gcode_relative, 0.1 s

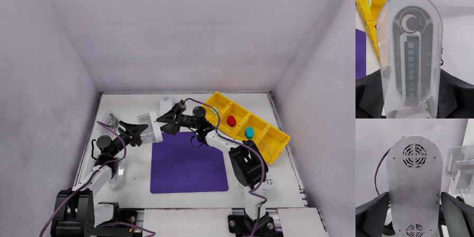R 376 113 238, 16 99 -3, -2 -2 -100, 70. L 341 177 237, 78 -63 -1, 2 0 100, 62. Camera -83 6 989, 55 3 -84, 4 -100 -1

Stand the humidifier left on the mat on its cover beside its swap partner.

T1 G91 G1 X0.2 Y-0.2 Z-2.8 A-0.1 B0.1 C-0.1 S94.6
T2 G91 G1 X0.0 Y-0.1 Z0.4 A0.0 B0.0 C0.0 S20.3
